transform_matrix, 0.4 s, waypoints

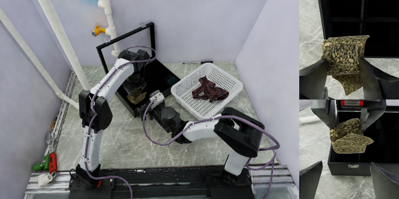R 317 57 152, 80 59 -7, 59 -81 2, 81. L 393 112 154, 26 20 -94, 59 -81 -1, 52. Camera -141 32 851, 57 0 -82, -2 -100 -2
right matrix: 0.043 0.593 0.804 0.317 0.052 -0.805 0.591 0.057 0.998 0.017 -0.065 0.152; gripper: 0.081
left matrix: 0.765 0.588 0.262 0.393 0.551 -0.809 0.204 0.112 0.332 -0.012 -0.943 0.154; gripper: 0.052

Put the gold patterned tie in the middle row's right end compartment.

right matrix: 0.046 0.592 0.805 0.317 0.049 -0.806 0.590 0.056 0.998 0.012 -0.066 0.152; gripper: 0.082
left matrix: 0.760 0.597 0.259 0.391 0.562 -0.802 0.201 0.111 0.327 -0.007 -0.945 0.158; gripper: 0.035
